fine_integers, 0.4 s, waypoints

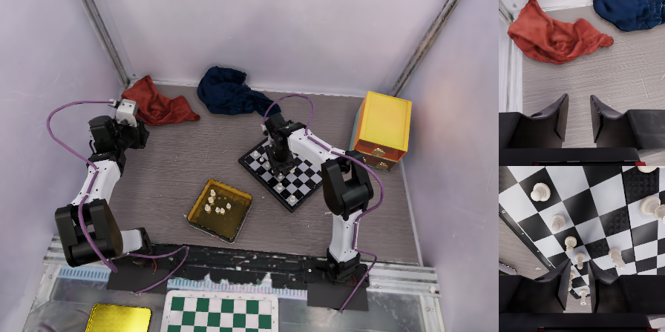R 326 -113 44, 19 8 -98, 41 -91 0, 26. L 372 362 165, 90 -13 -41, -15 -99 0, 32. Camera -195 -34 991, 49 3 -87, 8 -100 1
32603,-11330,4446,-30151,-6521,-3102,2650,37185,36193,16549,25686,-1915,16632,3202

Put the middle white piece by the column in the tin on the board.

31935,-10717,7830,-29992,-7086,-3073,2808,37189,36191,16549,25674,-1929,16654,3182
